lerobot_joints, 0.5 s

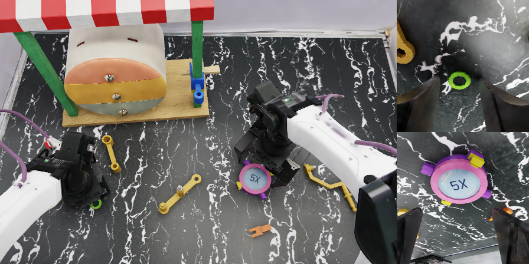R joints 27 107 80 -62 1 65, 286 -130 69, 2 -2 -100, -61 -79 0, 89. L joints -9 79 39 -38 -9 -39, 218 272 18, 23 13 -96, 51 -86 1, 49. Camera -7 10 853, 44 1 -90, 3 -100 0
{"right_j1.pos": 26.7, "right_j2.pos": 107.4, "right_j3.pos": 79.7, "right_j4.pos": -62.3, "right_j5.pos": 0.9, "right_j6.pos": 65.1, "right_grip.pos": 100, "left_j1.pos": -9.0, "left_j2.pos": 79.4, "left_j3.pos": 39.0, "left_j4.pos": -38.0, "left_j5.pos": -9.0, "left_j6.pos": -39.1, "left_grip.pos": 55}

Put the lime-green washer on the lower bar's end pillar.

{"right_j1.pos": 26.7, "right_j2.pos": 107.4, "right_j3.pos": 79.7, "right_j4.pos": -62.3, "right_j5.pos": 0.9, "right_j6.pos": 65.1, "right_grip.pos": 100, "left_j1.pos": -9.2, "left_j2.pos": 79.8, "left_j3.pos": 38.5, "left_j4.pos": -37.6, "left_j5.pos": -8.9, "left_j6.pos": -39.0, "left_grip.pos": 9}
